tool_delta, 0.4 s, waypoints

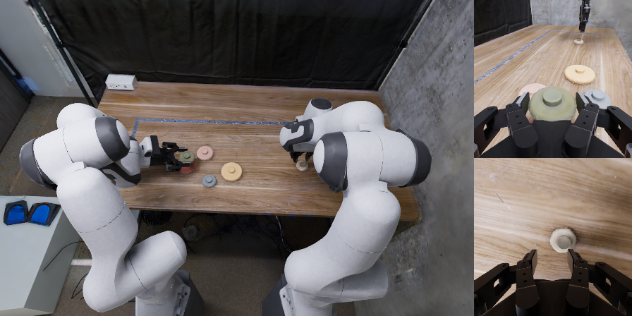R 296 1027 667, 1 100 -1, 98 0 20, 43. L -192 1031 669, 88 39 27, 29 0 -96, 64. Camera 1114, 2 84 54, 100 -2 0

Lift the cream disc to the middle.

R506517516501502501501 L473494501500503500460
